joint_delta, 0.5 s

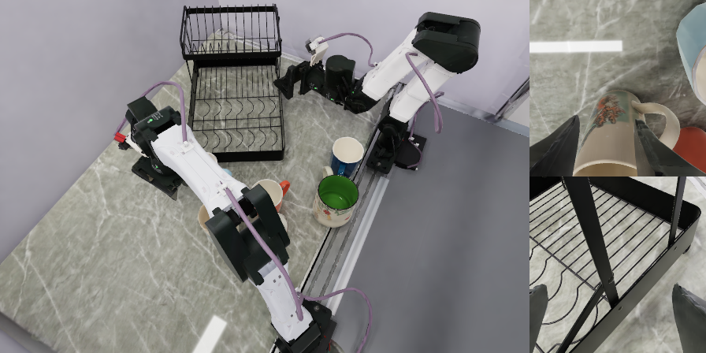R joints 7 76 11 59 24 9, 341 -322 137, 96 -28 -9, -29 -95 -11, 87. L joints -22 117 112 -69 -9 -19, 398 158 167, 30 4 -95, -4 -100 -5, 40. Camera 32 390 862, 25 -44 -86, -88 -47 -1

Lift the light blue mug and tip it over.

L453668765404568615499
